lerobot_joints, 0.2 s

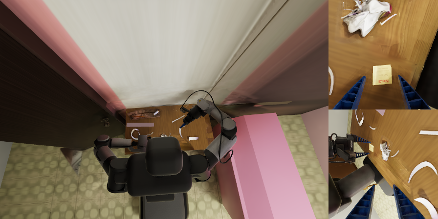R joints -74 -70 90 -79 38 -74 61, 292 -191 174, -40 58 -71, 42 -58 -70, 34. L joints -45 46 -83 -127 -147 -69 -113, 178 59 22, 8 -25 -97, -95 -30 0, 59. Camera 62 -34 1324, 32 -2 -95, -6 -100 0
{"right_j1.pos": -74.5, "right_j2.pos": -70.5, "right_j3.pos": 90.1, "right_j4.pos": -78.5, "right_j5.pos": 38.4, "right_j6.pos": -74.2, "right_j7.pos": 61.4, "right_grip.pos": 34, "left_j1.pos": -44.6, "left_j2.pos": 46.1, "left_j3.pos": -82.9, "left_j4.pos": -127.2, "left_j5.pos": -146.5, "left_j6.pos": -68.6, "left_j7.pos": -112.5, "left_grip.pos": 58}

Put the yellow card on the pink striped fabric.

{"right_j1.pos": -74.5, "right_j2.pos": -70.5, "right_j3.pos": 90.1, "right_j4.pos": -78.5, "right_j5.pos": 38.4, "right_j6.pos": -74.2, "right_j7.pos": 61.4, "right_grip.pos": 34, "left_j1.pos": -43.8, "left_j2.pos": 45.5, "left_j3.pos": -83.6, "left_j4.pos": -125.5, "left_j5.pos": -147.4, "left_j6.pos": -67.4, "left_j7.pos": -112.0, "left_grip.pos": 59}
